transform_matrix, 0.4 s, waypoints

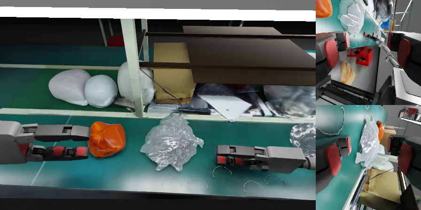R 450 -283 73, 21 94 -25, -5 27 96, 106. L 405 261 258, 19 -93 -33, 1 -33 94, 106. Base. Head 0 46. Camera 137 1 741, 69 0 -72, 1 -100 0
right matrix: -0.977 -0.053 0.207 0.450 0.185 0.270 0.945 -0.283 -0.106 0.961 -0.254 0.073; gripper: 0.106
left matrix: 0.981 0.010 0.192 0.405 0.184 -0.331 -0.925 0.261 0.055 0.944 -0.327 0.258; gripper: 0.106
base: 0.000 0.000 0.000
head: 0.000 0.799

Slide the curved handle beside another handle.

right matrix: -0.976 -0.042 0.216 0.444 0.197 0.272 0.942 -0.282 -0.098 0.961 -0.257 0.072
left matrix: 0.981 0.009 0.193 0.405 0.185 -0.332 -0.925 0.261 0.055 0.943 -0.327 0.258
